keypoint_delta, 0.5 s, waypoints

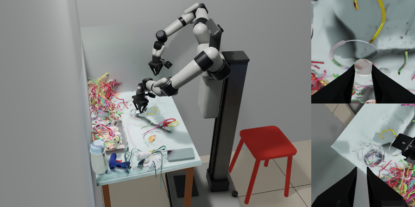R 6 1065 1908, 0 100 0, -53 0 -85, 21. L -103 1236 1726, -7 100 -5, 59 0 -81, 34. Camera 1280, 0 56 83, 100 0 0

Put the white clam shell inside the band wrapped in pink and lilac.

R501500501502501501496501494 L499520504496500504503500494
